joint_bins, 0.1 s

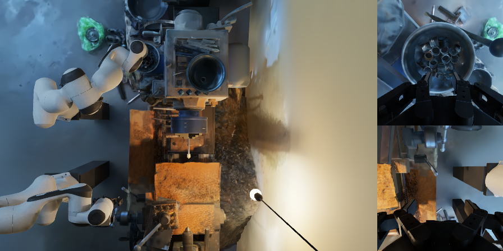R joints -1 -39 -1 -154 0 111 45, 321 -253 309, -5 1 -100, -100 1 5, 85. L joints -2 38 33 -123 -33 154 142, 458 579 14, -2 11 -99, -74 67 8, 36. Camera 689 141 1981, 3 0 -100, 100 1 3

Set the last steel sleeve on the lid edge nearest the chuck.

128 128 128 128 128 128 128 255 130 130 126 129 128 129 128 109
